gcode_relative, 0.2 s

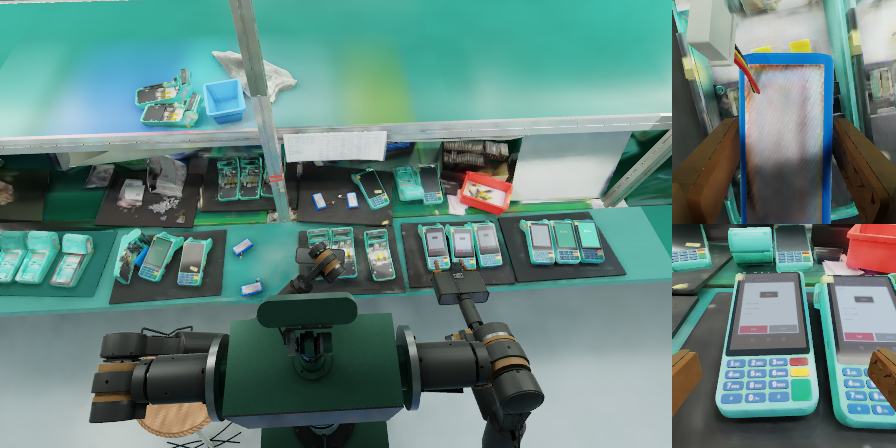R 357 -422 85, 93 1 -36, 1 -100 0, 72. L 401 -21 50, 35 -3 -94, -11 -99 -1, 36. Camera -166 -34 1179, 53 -3 -85, -5 -100 0

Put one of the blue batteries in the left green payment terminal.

T1 G91 G1 X0.0 Y0.0 Z0.0 A0.0 B0.0 C0.0 S71.8
T2 G91 G1 X0.1 Y0.1 Z-1.2 A0.0 B0.0 C0.0 S25.0
